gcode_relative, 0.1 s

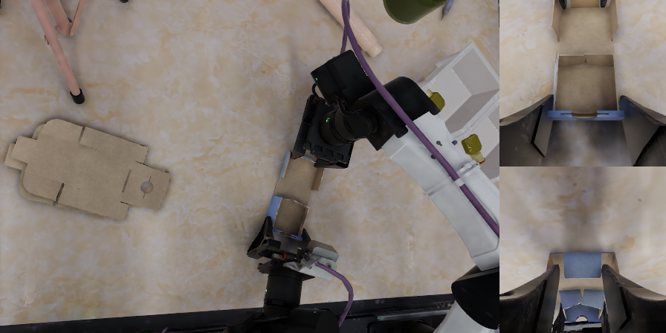R 361 -78 26, -2 0 -100, -32 -95 1, 46. L 226 -34 22, 89 -30 -35, -32 -95 -1, 70. Camera 302 199 703, 5 -24 -97, -1 -97 24

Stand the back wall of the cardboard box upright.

T1 G91 G1 X1.1 Y-1.1 Z-0.5 A0.1 B0.2 C-0.4 S46.9
T2 G91 G1 X0.0 Y0.0 Z0.0 A0.0 B0.0 C0.0 S63.9
